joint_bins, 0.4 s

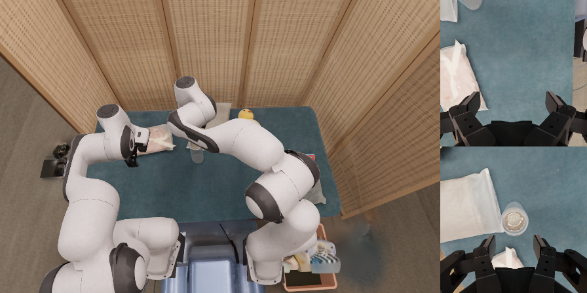R joints 16 7 23 -109 -3 115 100, 463 113 299, 0 0 -100, -97 26 0, 51. L joints 6 -40 9 -152 6 113 56, 325 341 306, 0 0 -100, -100 1 0, 85. Camera -108 -20 1243, 47 1 -88, 4 -100 2

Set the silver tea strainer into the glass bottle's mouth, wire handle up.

128 128 128 127 128 129 129 255 128 128 128 128 128 128 128 255
